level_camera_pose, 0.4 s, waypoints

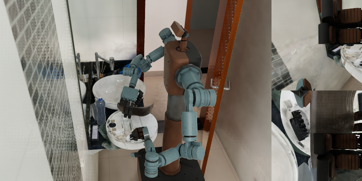R -29 1150 1449, -2 98 18, 60 -14 79, 103, tips -69 -55 118, -107 -174 113, -82 -187 109, -14 -82 62, 5 -92 54. L -19 1121 1080, -94 33 -11, -12 1 99, 146, tips -81 47 121, -118 210 87, -92 222 82, -12 82 61, 8 92 53. Camera 1307, 0 56 83, 100 0 0
R493788612498598518560486579103t500500500i500500500m500500500r500500500l500500500 L495780520406533489488501599146t500500500i500500500m500500500r500500500l500500500

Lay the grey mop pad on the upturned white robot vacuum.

R492799602498598518560487579080i500499500
